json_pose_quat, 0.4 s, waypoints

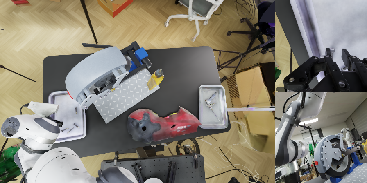R 464 518 35, 0 -1 -100, -28 -96 1, 29. Camera 461 135 904, 15 -15 -98, -13 -98 13
{"arm": {"position": [0.464, 0.518, 0.035], "rotation": [0.005, 0.990, -0.141, -0.002], "gripper": 0.029}}

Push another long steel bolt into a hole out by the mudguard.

{"arm": {"position": [0.469, 0.521, 0.017], "rotation": [0.000, 0.991, -0.133, -0.001], "gripper": 0.028}}
